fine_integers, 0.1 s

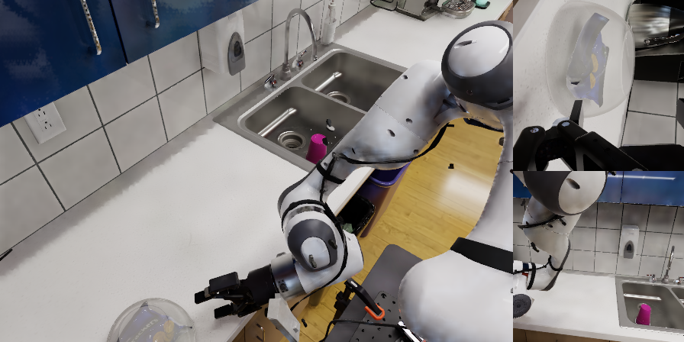R 425 141 116, 60 71 -36, 25 26 93, 87. Camera 130 334 881, 44 -54 -72, -78 -63 0
42514,14071,11616,8225,21741,14981,8688

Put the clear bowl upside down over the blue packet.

40894,13315,12758,7769,22225,14692,8679
